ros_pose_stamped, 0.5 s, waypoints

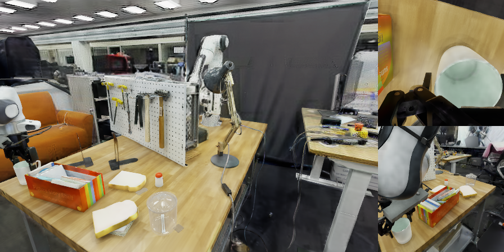R 417 490 63, 0 0 -100, -26 97 0, 85. Camera 141 -463 486, 83 46 -30, 49 -87 1
pose: {position: {x: 0.4174, y: 0.4897, z: 0.0631}, orientation: {x: -0.130, y: 0.992, z: -0.001, w: 0.002}}
gripper: {position: 0.0846}

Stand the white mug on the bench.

pose: {position: {x: 0.4172, y: 0.4895, z: 0.0630}, orientation: {x: -0.130, y: 0.992, z: -0.001, w: 0.002}}
gripper: {position: 0.0408}
